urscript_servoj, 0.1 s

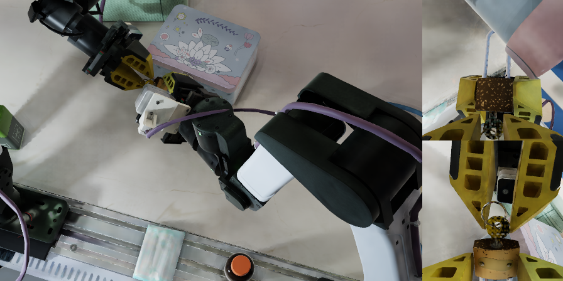R joints 62 122 41 69 10 -41, 259 115 68, 60 77 -21, 66 -33 67, 29. L joints -3 110 62 -61 61 -21, 259 145 87, -20 -87 -46, 60 -48 64, 14. Camera -92 -70 701, 40 11 -91, 28 -96 0
servoj([1.0800, 2.1245, 0.7109, 1.2061, 0.1717, -0.7207]) # right
rq_move(174) # right
servoj([-0.0463, 1.9179, 1.0743, -1.0648, 1.0715, -0.3618]) # left
rq_move(215) # left

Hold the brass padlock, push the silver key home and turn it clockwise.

servoj([1.0736, 2.1280, 0.7154, 1.2430, 0.1732, -0.7175]) # right
rq_move(255) # right
servoj([-0.0276, 1.8966, 0.9864, -0.8631, 1.1669, -0.5319]) # left
rq_move(224) # left
